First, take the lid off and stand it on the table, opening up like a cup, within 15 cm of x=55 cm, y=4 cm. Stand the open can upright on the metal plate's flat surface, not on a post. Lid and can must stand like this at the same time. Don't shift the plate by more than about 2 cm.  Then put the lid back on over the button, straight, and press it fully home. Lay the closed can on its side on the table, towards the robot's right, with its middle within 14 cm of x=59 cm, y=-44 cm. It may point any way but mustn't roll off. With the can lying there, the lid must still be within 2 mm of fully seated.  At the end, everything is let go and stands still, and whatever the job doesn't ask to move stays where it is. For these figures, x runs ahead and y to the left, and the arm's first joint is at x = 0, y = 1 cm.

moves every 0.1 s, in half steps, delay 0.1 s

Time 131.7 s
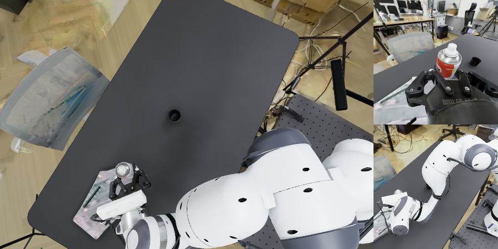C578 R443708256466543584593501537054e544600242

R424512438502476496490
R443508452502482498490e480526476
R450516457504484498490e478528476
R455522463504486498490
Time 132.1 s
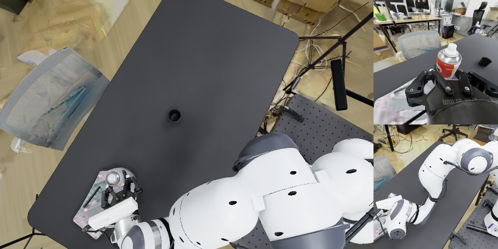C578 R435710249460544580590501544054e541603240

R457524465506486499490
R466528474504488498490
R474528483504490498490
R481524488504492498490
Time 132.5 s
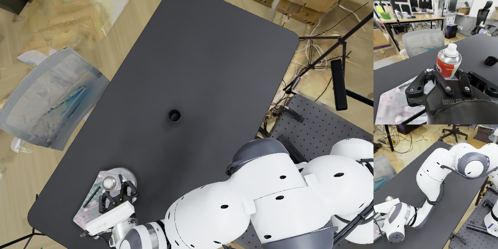C578 R431714246457544579588501547054e539607239

R483520490504492498490
R485518488504494500490
R485516488504494500490
R487512489504494500490
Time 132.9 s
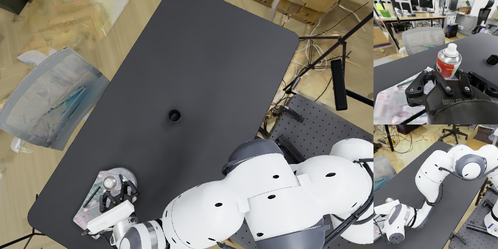C578 R431718246457544579588500548054e537609239

R487510489506494501490
R489512489504494500490
R491512489504494500490
R493512489504494500490
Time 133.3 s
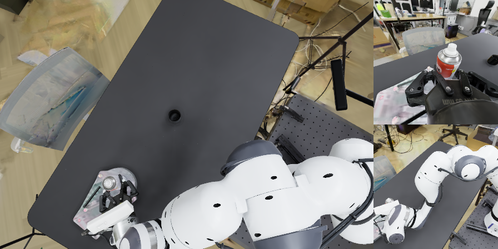C578 R430718246456544579588500548054e537610238

R493512489504494500490
R493512489504494500490
R493512489
R495512489
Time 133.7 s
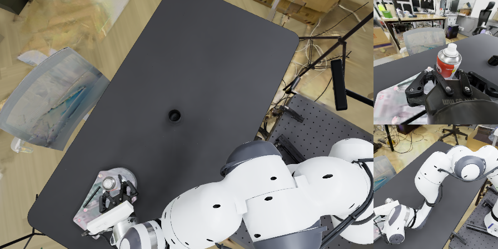C578 R430718246456543579587500549054e537610238

R497512492
R499512494
R498512496
R500512496
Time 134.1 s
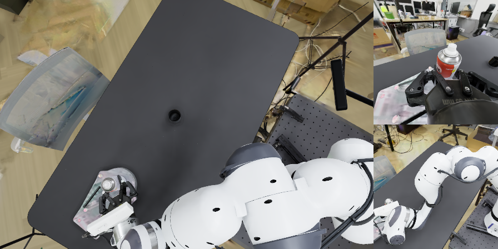C578 R429718245454542579586499550054e536611237

R500512496
R500512496
R500512496
R502512496
R502512496
R502512496
R502506496498500500534
R502500496498500500534
R502500496498500500534
R502494500498502500527
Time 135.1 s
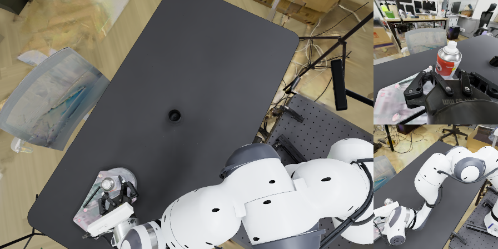C578 R429719244454542578586499551061e536611237

R500484502498502502518
R498480502500502502509
R516474480
R533468455
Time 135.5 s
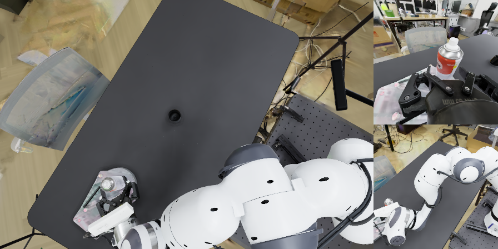C578 R429720244454543578586499551087e536612237

R539468450
R565464450502514500500
R586462461504522500500
R604464488506528503500
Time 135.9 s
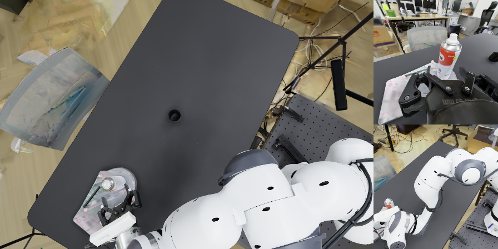C578 R432720236455543578587500550087e536611234

R613468512508530503500
R604470529508526503500
R600472546506524501500
R599470558504520500500
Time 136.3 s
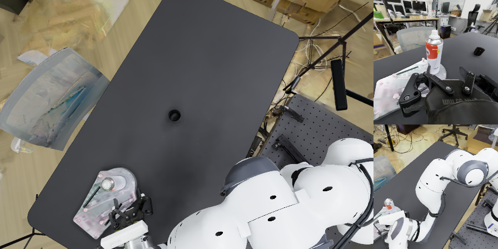C578 R444720235465541584592499539087e537610231

R604468567504518500500
R586466559504514502500
R584468567504514502500
R583472571504514502500
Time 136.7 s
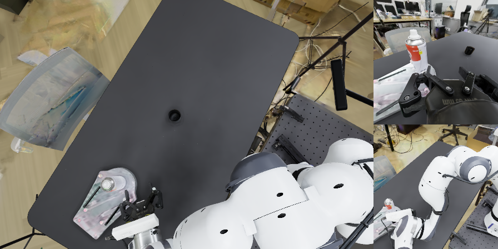C578 R453720241470540587594499533087e539607233

R588476581504516500500e541446514
R574476566504512500500e535454510
R569480569504512500500
R565486573502514502500
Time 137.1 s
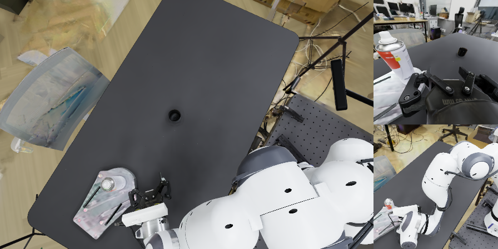C578 R462720251476538589596499527087e541603235

R568492583500516502500
R557492570500512502500
R557494574500512500500
R557494576500512502500
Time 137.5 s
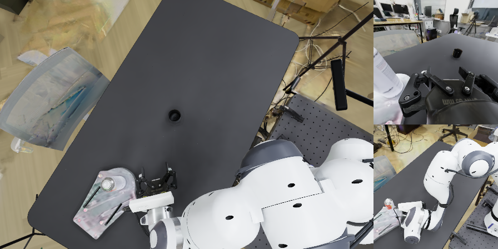C578 R468722262481537591598499521087e542602238

R558496584500514502500
R549492569500510502500
R547492571500510502500
R549494575502510502500
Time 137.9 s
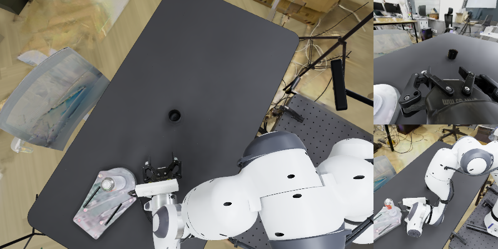C578 R474725272488537592599498514087e542602241

R550496581502510502500
R543494569502508502500
R542494563502508502500
R537492554502506502500
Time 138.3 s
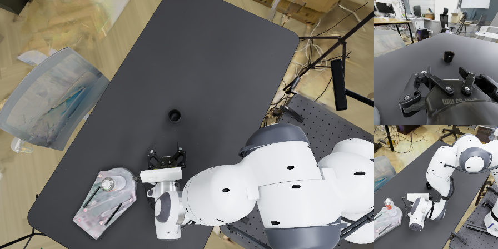C578 R479727283493535593600498508087e542602244

R535494550502506502500
R532494543
R530494539500504502500
R527494531
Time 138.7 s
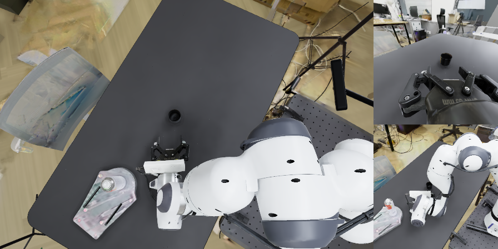C578 R483728290496535594600499505087e543602247

R523494527500504502500e512486503
R522492522
R520492522
R520490518
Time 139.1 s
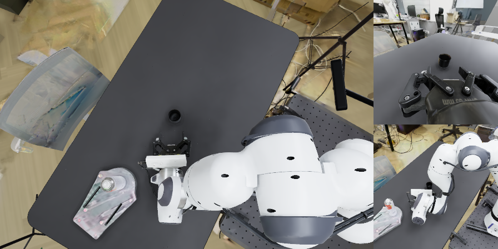C578 R484730294498535594600499503087e543602248

R520490516502502502500
R519488512
R515488508
R514488503
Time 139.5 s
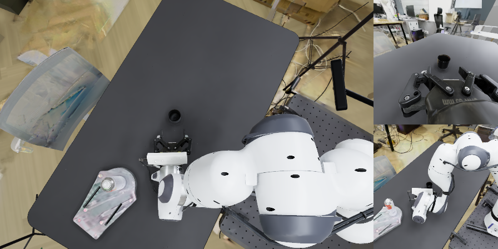C578 R485730296499535594600499501087e543602248

R514488503
R514488503
R514488503
R512488503
R508486503
R506486503
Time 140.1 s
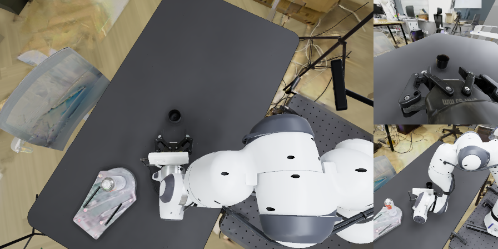C578 R487730296499534594600500501087e543602248

R502488502
R502494502
R500498500
hold
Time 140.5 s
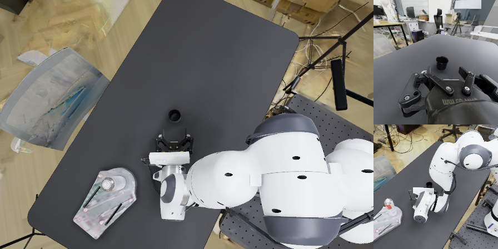C578 R487728296498534594600500502087e544600248

R500504500
R498504500
R498504500
R498504500
R498504498
R498504498
R498504498
R498504498
R497516526
R497528552
R498530554
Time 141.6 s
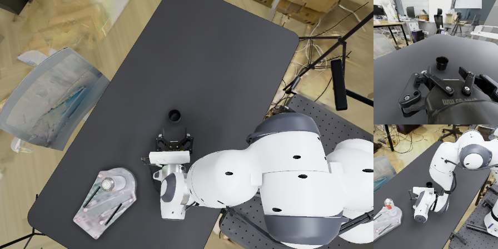C578 R487728297498534594600500502087e544600248

R499538568
R494542574
R491538565
R492534556
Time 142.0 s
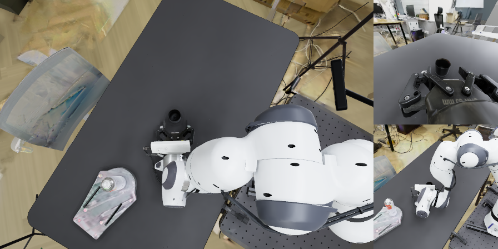C578 R488732307498535594600499502087e543603253

R492526537
R490518521
R491512511
R491508505
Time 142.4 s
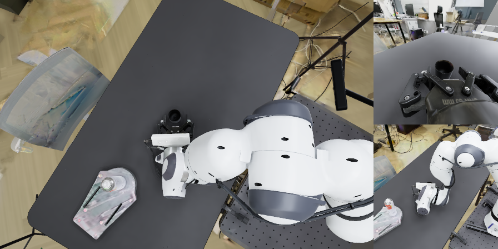C578 R488735313499535594600499502087e542605256

R491506505
R493506505
R493506505502500502460
R493506505502500500460
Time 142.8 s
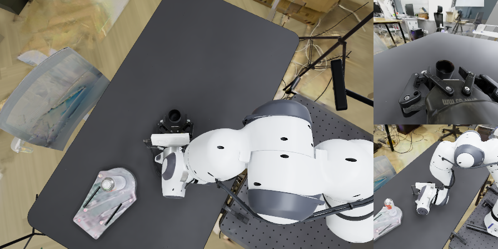C578 R487736313498535594600499502086e542606256

R496504504502500500460
R496502500500500500460
R496498498500500500460
R498496496500500500460
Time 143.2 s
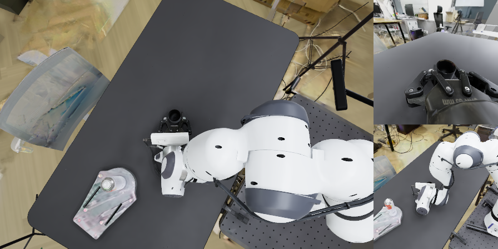C578 R487737314499535594600500502055e541607256

R500498498500500500460
R502498498500500500460
R504498500500502500460
R504498500
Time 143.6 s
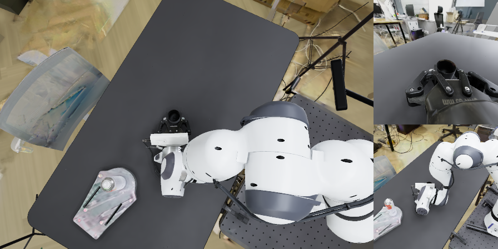C578 R486737314498535594600500502053e541606256

R504498500
R504498498
R504498498
R504476498494500499490
R504452498490500499490
R504422498474500499490
R508398499460500496490
R514380501450500495490
R518370502446498495490
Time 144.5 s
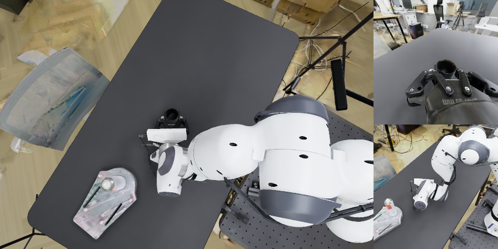C578 R484732313499543590600502501053e546600256

R522388498456496496490
R525412494466494495490
R527450489481494494490
R524480486489494493490
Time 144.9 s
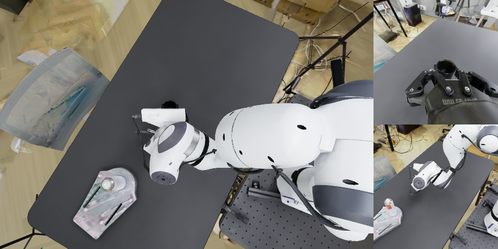C578 R484715315499563577600503499053e563585257

R522496486493494493490
R517502490495496493490
R515498495497496494490
R512496497499496494490
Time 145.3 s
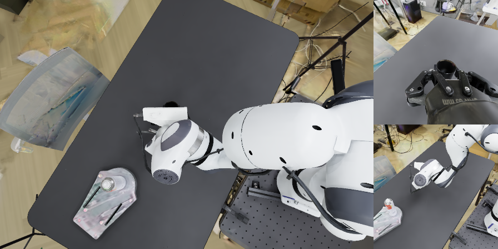C578 R485713313499567575600502500053e566583256

R510494499498496496490
R508492501
R506494501
R502496500
